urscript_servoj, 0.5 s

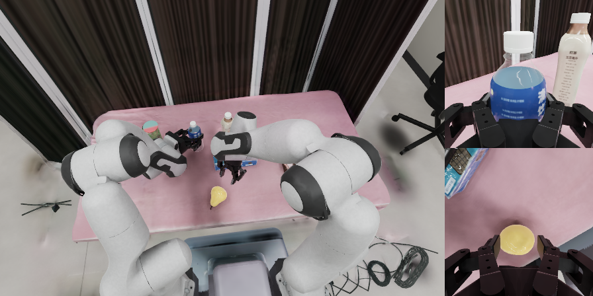R joints 22 7 3 -138 26 134 4, 392 -2 115, -25 23 -94, -68 -73 0, 50. L joints 23 31 -22 -127 -128 126 124, 645 133 115, 75 -63 -21, -65 -76 0, 58. Camera -140 29 1135, 56 -1 -83, -7 -100 -3
servoj([0.3849, 0.1221, 0.0606, -2.4000, 0.4479, 2.3357, 0.0710]) # right
rq_move(104) # right
servoj([0.4090, 0.5430, -0.3921, -2.2114, -2.2402, 2.2069, 2.1603]) # left
rq_move(81) # left

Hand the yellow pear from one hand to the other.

servoj([0.4187, 0.1259, 0.1031, -2.4174, 0.4701, 2.3719, 0.1031]) # right
rq_move(0) # right
servoj([0.4080, 0.5453, -0.3906, -2.2117, -2.2410, 2.2127, 2.1599]) # left
rq_move(201) # left
